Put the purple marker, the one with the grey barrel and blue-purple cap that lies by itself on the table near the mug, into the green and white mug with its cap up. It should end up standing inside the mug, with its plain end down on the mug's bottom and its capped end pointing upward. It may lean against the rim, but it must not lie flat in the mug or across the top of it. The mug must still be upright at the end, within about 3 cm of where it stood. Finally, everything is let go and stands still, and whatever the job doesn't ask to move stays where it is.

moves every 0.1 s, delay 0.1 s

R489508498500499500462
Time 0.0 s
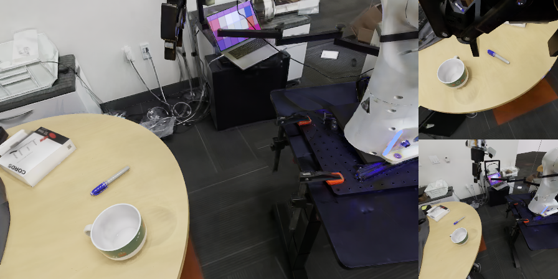C544 R474566385480597484498483401088e599462382

R479516497501498500462
R467524495501496500465
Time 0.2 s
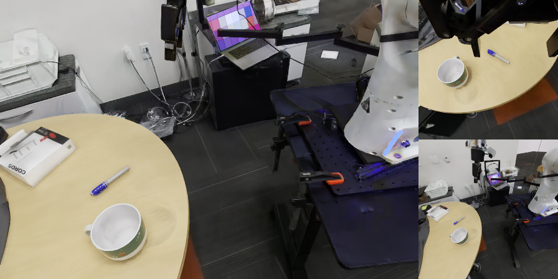C544 R474566385480597484498483401081e598462382

R458528493501494500475
R452530494501493500484
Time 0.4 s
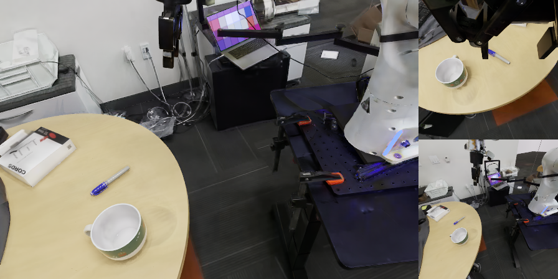C544 R471570384480597485499484401062e594462381

R449531495501493499494
R448531495501492499500
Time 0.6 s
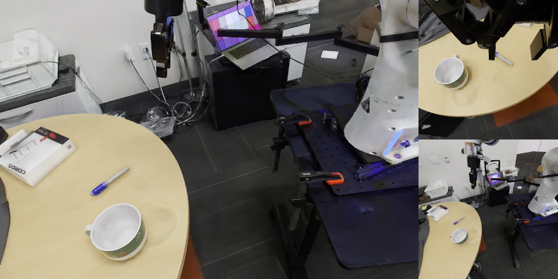C544 R466574383481597485502485401050e586463380

R448530495501492500500
R448530495502491500500
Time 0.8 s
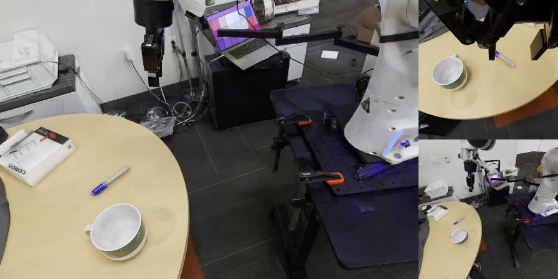C544 R460579382482597485505486401050e578464379

R449530495502490500500
R449530494502490500500
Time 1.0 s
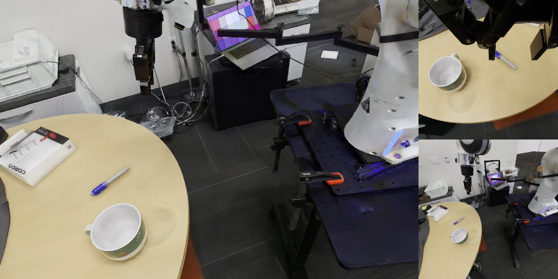C544 R454583381483597485509487401050e570466378

R449531493501489501500
R449532493502489501500
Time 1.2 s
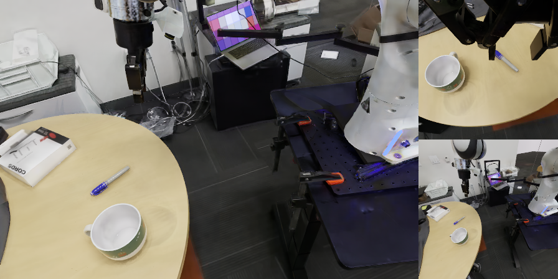C544 R449587380484598486514488402050e563469377

R449532493502489501500
R449532493502488500500
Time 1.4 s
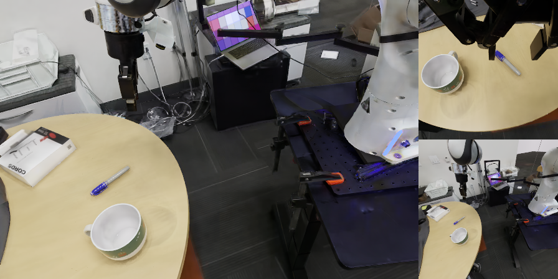C544 R443592379485598487519489402050e556472375

R449533493502487500500
R450533494501486500500
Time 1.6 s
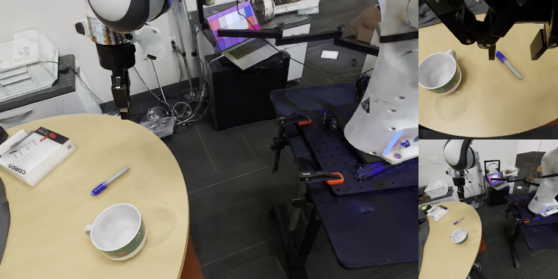C544 R437597378486598488524491403050e550476374

R451534494501485500500
R452534495501484499500
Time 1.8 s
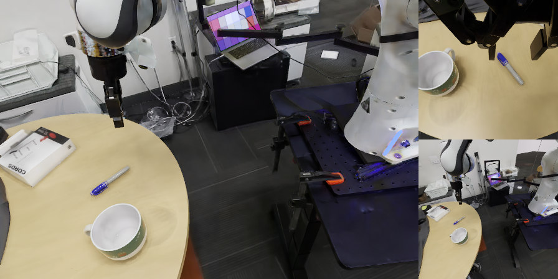C544 R432602377487598489530493405050e543480373

R454534495502484499500
R455535495502483499500
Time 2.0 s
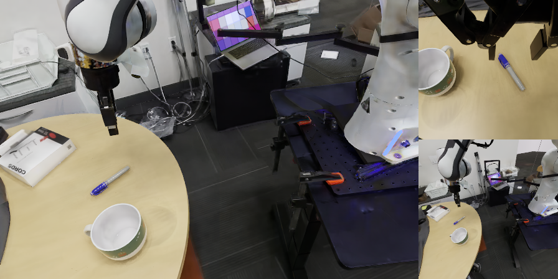C544 R426607376488599489537494407050e538486373

R456536495503482499500
R459534497503482498500
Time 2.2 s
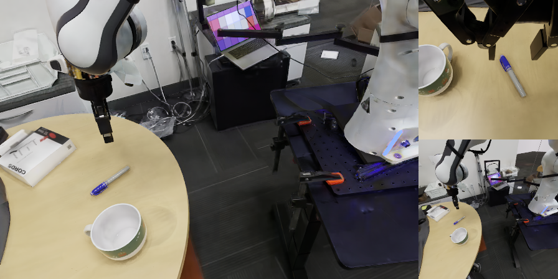C544 R421612375488599489544495410050e532491372

R462534498504481498500
R465531499504482498500
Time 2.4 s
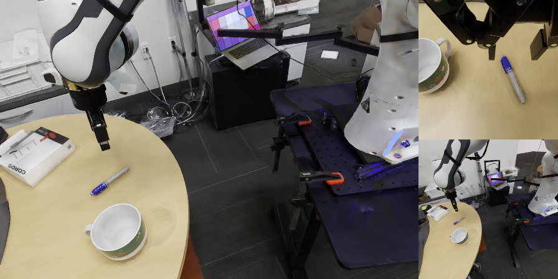C544 R417617374490599490551497414050e528497372

R469528499503484499500
R474522500502486499500
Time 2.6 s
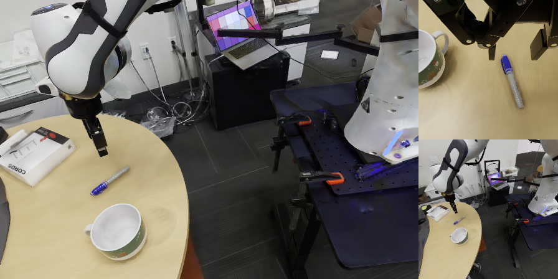C544 R413622373492599492558498418050e524503372

R479518501502488499500
R483514501502490499500
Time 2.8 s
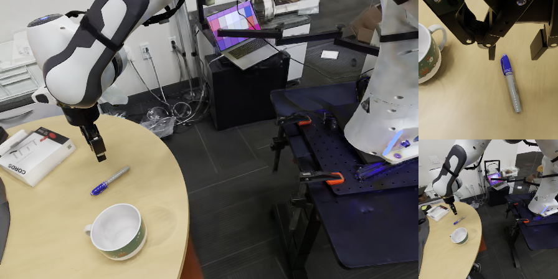C544 R410626373492599493563499422050e522508372

R486511501502491499500
R488509501501492499500
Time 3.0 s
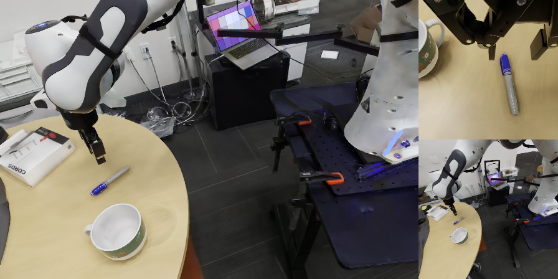C544 R409629373493600493566500425050e520511372

R490508501501492499500
R490508501501493499500
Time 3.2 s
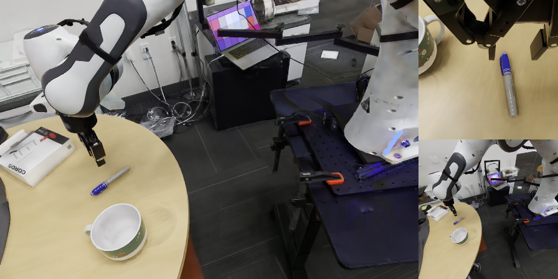C544 R408630372493600494568500427050e519513372

R491508501501493499500
R492507501500494499500
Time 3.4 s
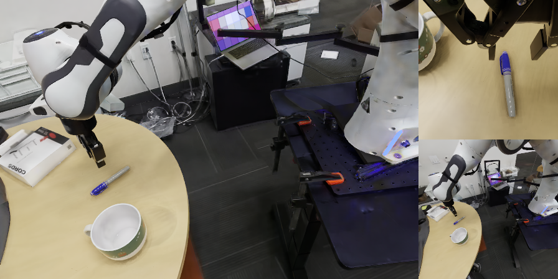C544 R407632372494600495570501428050e519514372

R493504501500495500500
R494501502500496500500
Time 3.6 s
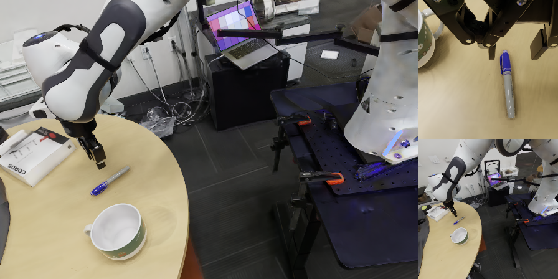C544 R407633372494600495571501430050e518516372

R494498502
R494497502
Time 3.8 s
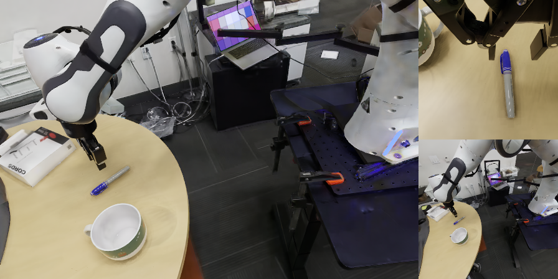C544 R407634372494600495572501431050e518516372

R494497502
R496498502
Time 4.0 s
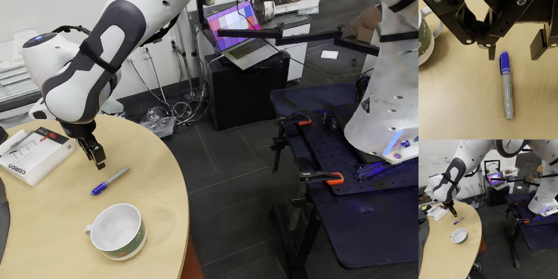C544 R406633372494600495573501431050e518517372

R498500501
hold
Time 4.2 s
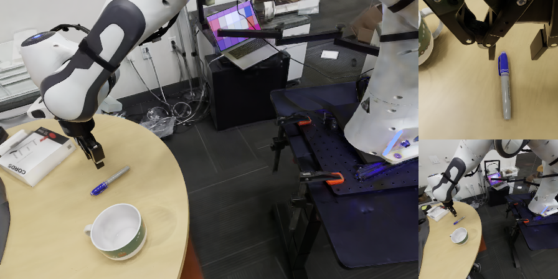C544 R405633373494600495573501432050e518517373

hold
hold
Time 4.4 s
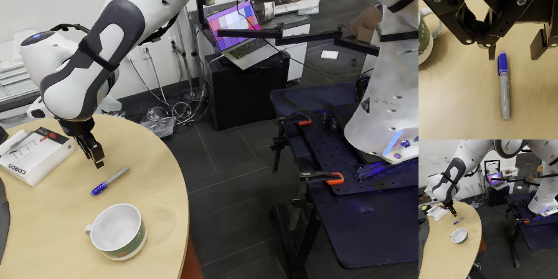C544 R405633373494600494573501432050e517518373

hold
hold
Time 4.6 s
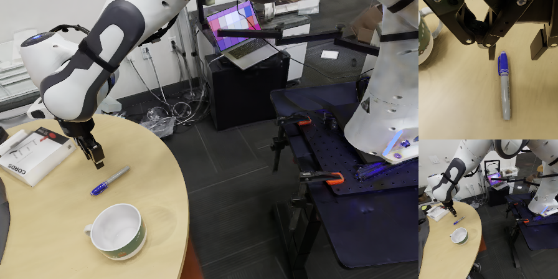C544 R405633373494600494574501432050e517518373

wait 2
R495510495
R490521489
R486535486
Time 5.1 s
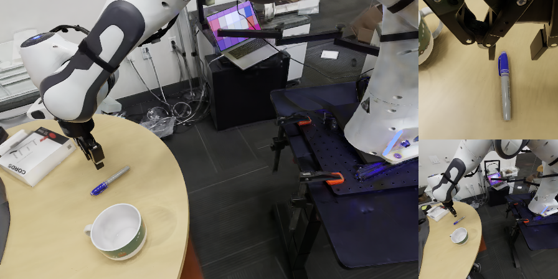C544 R405634372494600494574500432050e517519373

R485543485
R485545487
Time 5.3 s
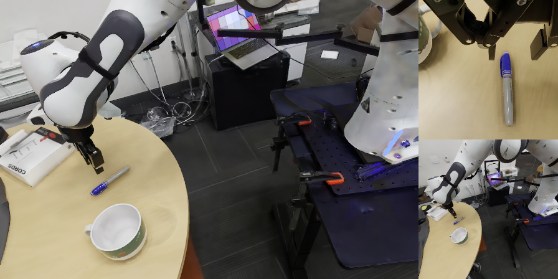C544 R404638370495600494574500433050e516523373

R486537490501501500500
R487530493
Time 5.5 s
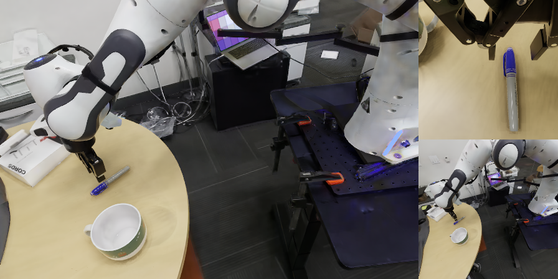C544 R403645368495600494575500434050e514529372

R488523495
R490518496
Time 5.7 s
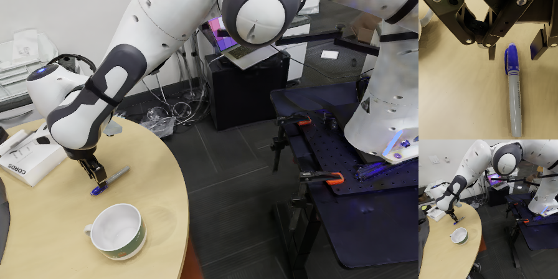C544 R402649368495600494575499434050e514534372

R491515496
R493513497
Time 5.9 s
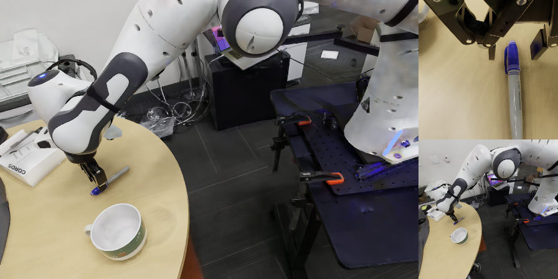C544 R401652367495600494575500434050e513538372

R494511497
R495511497
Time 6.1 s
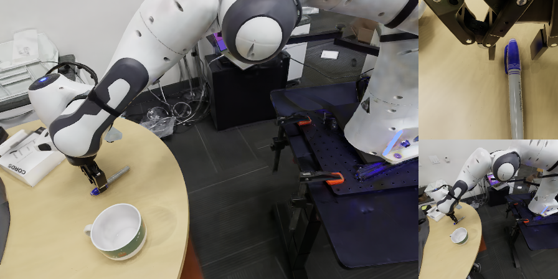C544 R401654367495600494575500434050e513541372

R495511497
R495510497
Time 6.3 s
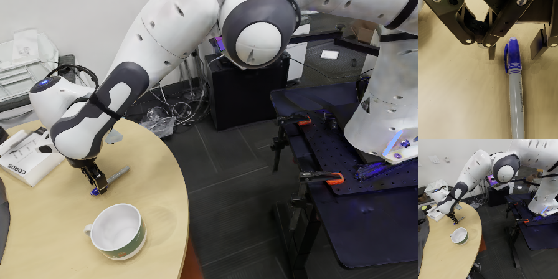C544 R400655367495600494575500434050e513542372

R496507498
R496504498
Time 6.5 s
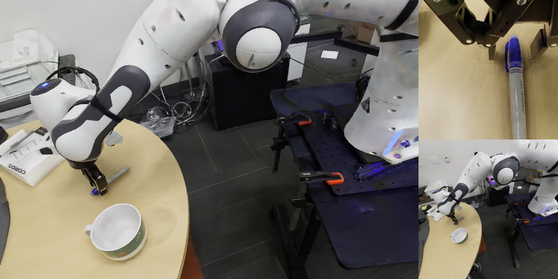C544 R400657366495600494575500434050e513544372

R497502499
R497501499
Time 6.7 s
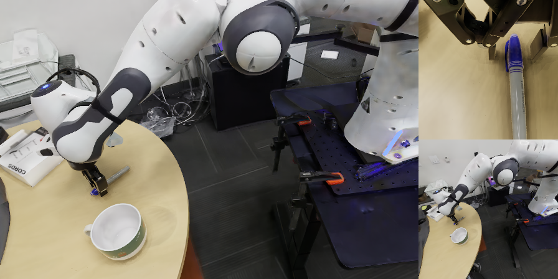C544 R400657366495600494575500434050e513545372

R498500499
R498501499
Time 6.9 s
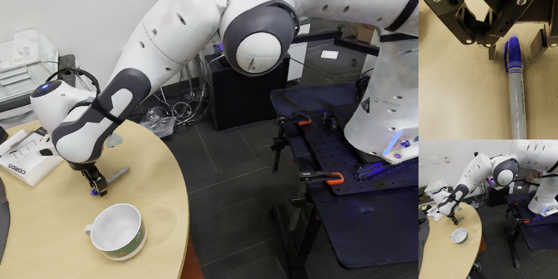C544 R399657366495600494575500434050e513546372

hold
hold
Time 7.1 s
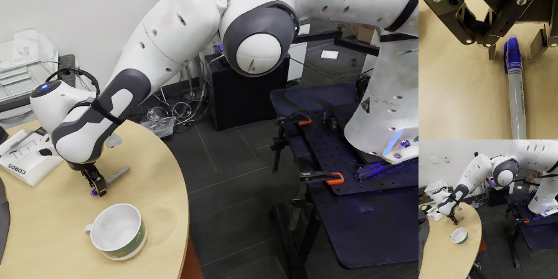C544 R399657366495600494574500433050e513546372

hold
hold
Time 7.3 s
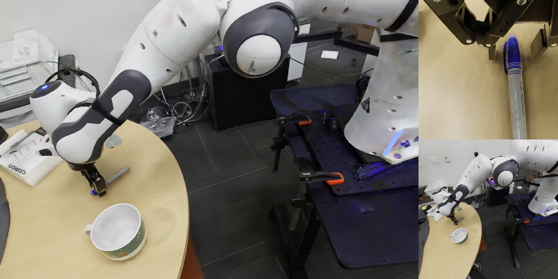C544 R399658366495600495574500433050e513546372

hold
hold
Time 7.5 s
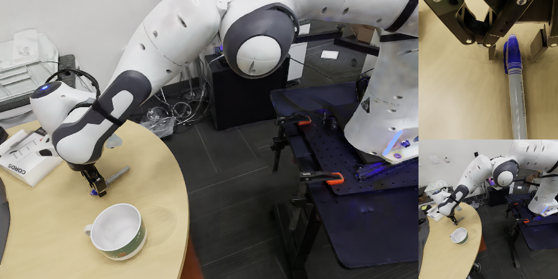C544 R399658366495600495574500433050e513547372

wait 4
R501499501500500500460
R501499501500500500460
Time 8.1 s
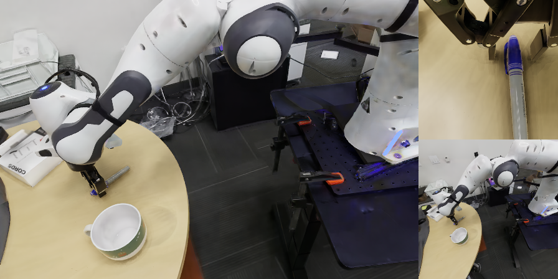C544 R399658366495600495574500433049e513547372

R501499501500500500460
R501499501500500500463
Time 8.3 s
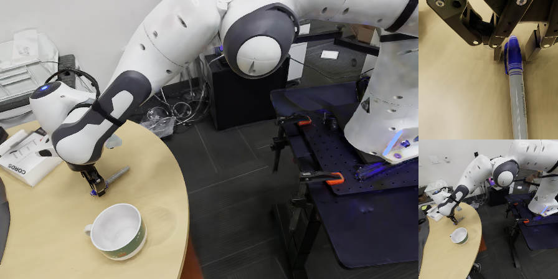C544 R399658366495600495574500433033e513547372

R501499501500500500472
R501499501500500500481
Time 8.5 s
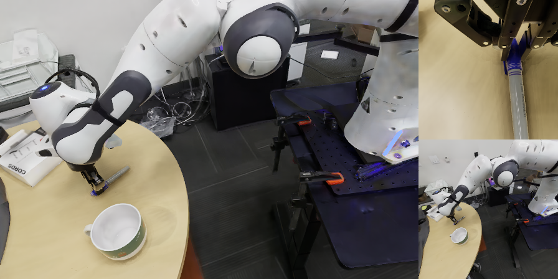C544 R399658366495600495574500433018e513547372

R501499501500500500483
R501499501500500500483
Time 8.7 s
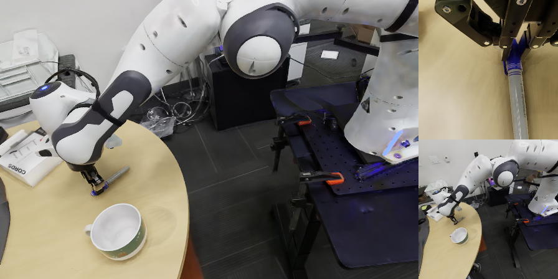C544 R399658366495600495574500433018e513547372

R501499501500500500483
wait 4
R501485500
R500471499499499501490
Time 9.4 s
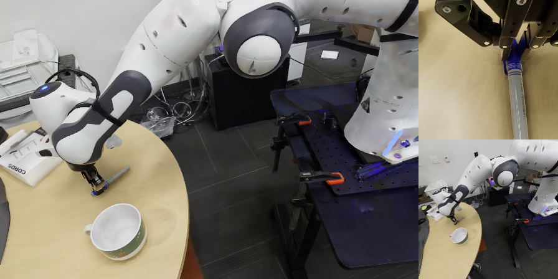C544 R399658366495600495574500433018e513546372

R501448495494496503490
R504431491489493505490
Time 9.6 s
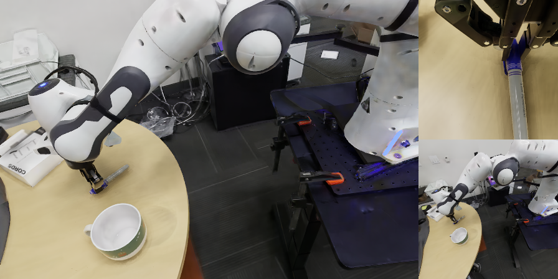C544 R399654366494600494574501433018e513543372

R511421484483489506490
R517418477478487507490
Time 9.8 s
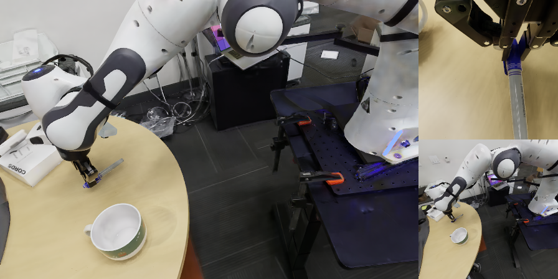C544 R397645366491599491576501435018e514535373

R524424471476485508490
R527431467475485509490
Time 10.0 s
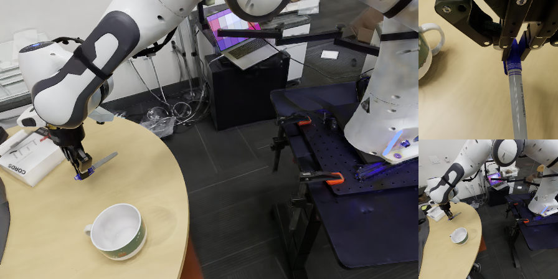C544 R398633363489597480580497440018e516524377

R530442463475484510490
R530450460476485510490
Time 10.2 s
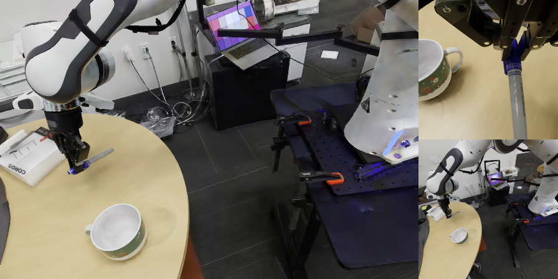C544 R401623359487594468584493446018e519514381

R530458458476485511490
R529462457476486512490
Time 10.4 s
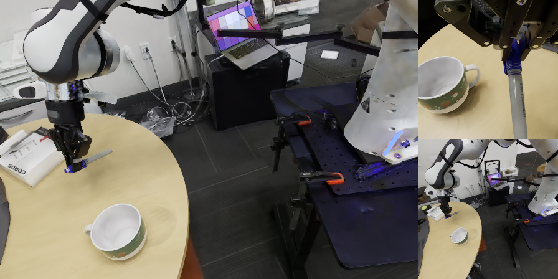C544 R405616353486589456588491454018e522508385

R528469457477487512490
R526474459478488511490
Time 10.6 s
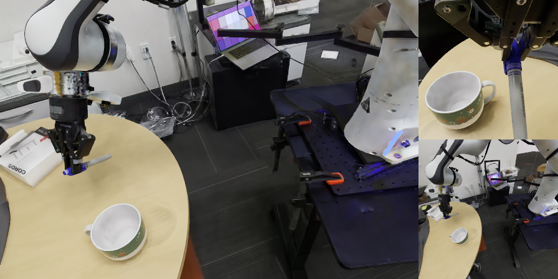C544 R410611346486582445592490462018e524504389

R519480469483491510490
R517484468483491509490
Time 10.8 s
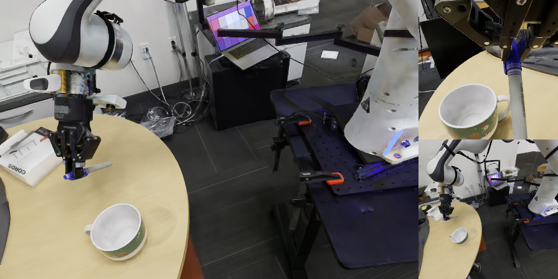C544 R414608340487576436595490469018e526502392

R516485466482491510490
R514486468483493509490
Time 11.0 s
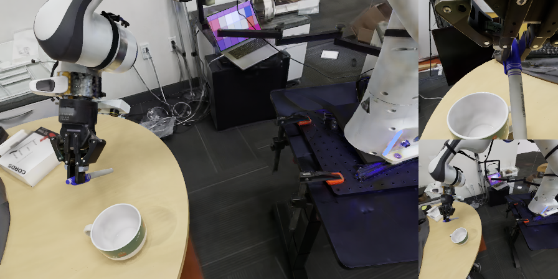C544 R418606335488571430596491475018e527501395

R514490466482493509490
R513493467482493509490
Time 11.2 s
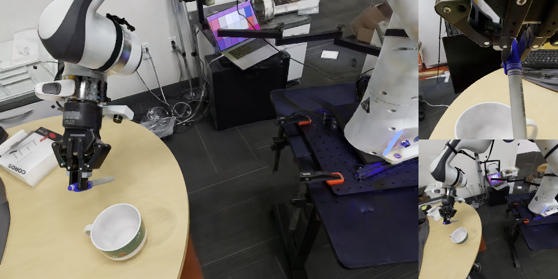C544 R422605329490565425598492480018e528501396

R510496467482493508490
R504496475485495507490
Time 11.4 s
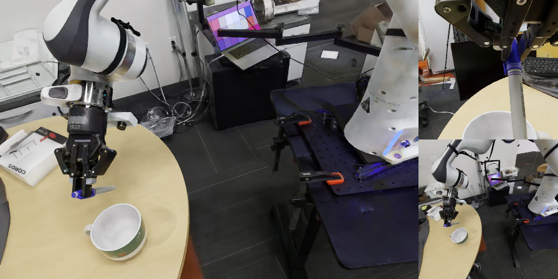C544 R426605324491560420599494485018e528501398

R500497480486497506490
R498496484487498506490
